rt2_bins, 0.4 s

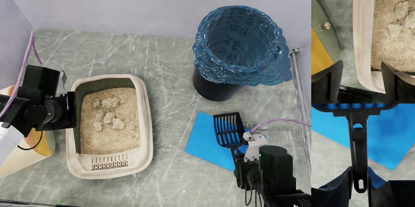R 202 -269 68, 45 10 -89, 21 -98 0, 22. L 300 289 149, 31 15 -94, 19 -98 -9, 60. Camera 156 -5 770, 34 3 -94, 8 -100 0

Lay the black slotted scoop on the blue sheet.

0 129 121 112 127 129 126 255 128 128 128 128 128 128 76
